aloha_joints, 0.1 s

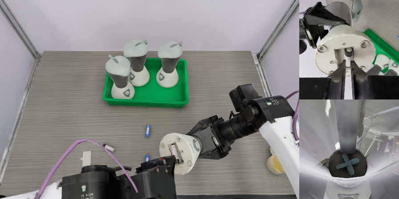R joints 10 80 77 -84 -45 73, 190 -125 250, -10 70 -71, -89 -38 -25, 61. L joints -81 81 91 -57 -13 93, 128 -50 309, 31 -62 -72, -6 74 -67, 6. Camera -3 7 850, 50 -1 -86, -1 -100 1
[-1.415, 1.417, 1.589, -0.991, -0.223, 1.626, 0.07, 0.181, 1.391, 1.340, -1.474, -0.777, 1.272, 0.68]

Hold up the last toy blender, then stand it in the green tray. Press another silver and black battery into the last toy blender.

[-1.400, 1.405, 1.564, -0.940, -0.197, 1.647, 0.07, 0.181, 1.391, 1.340, -1.473, -0.777, 1.270, 0.23]
